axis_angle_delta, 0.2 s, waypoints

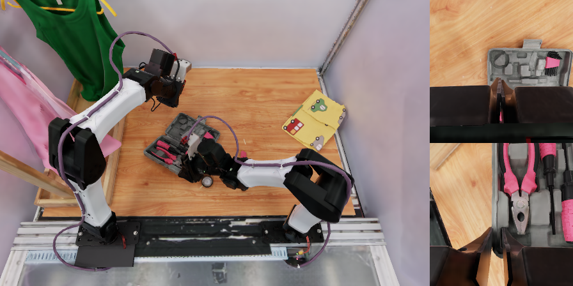R 193 69 68, 27 82 -50, 79 -48 -37, 14. L 431 92 154, 51 -29 -81, -50 -87 0, 0. Camera -101 -30 844, 47 -2 -88, -1 -100 2

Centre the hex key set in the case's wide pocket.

right position: 2.6 -2.2 2.3; rotation: 0.44 0.82 -0.36 13.0; gripper: 0.0
left position: 2.4 1.0 4.8; rotation: -0.49 -0.87 0.02 12.3
